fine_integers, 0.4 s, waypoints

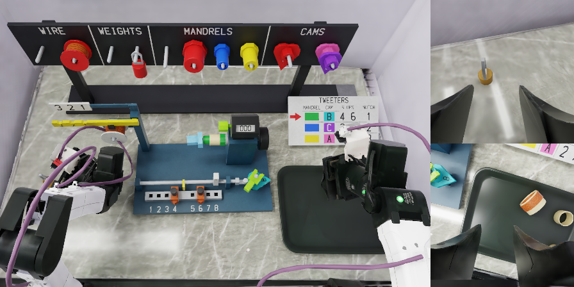R 268 -305 191, 62 17 -76, 27 -96 1, 47. L 340 397 68, 34 93 -16, 94 -34 3, 66. Camera -24 5 951, 46 -3 -89, -2 -100 3
26768,-30482,19098,-28420,-3979,-10403,4666,34050,39747,6764,-15866,-11503,-13824,6643

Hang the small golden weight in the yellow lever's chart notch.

26770,-30474,19091,-28408,-3982,-10395,4552,32732,41551,5483,-15105,-11439,-13331,6696
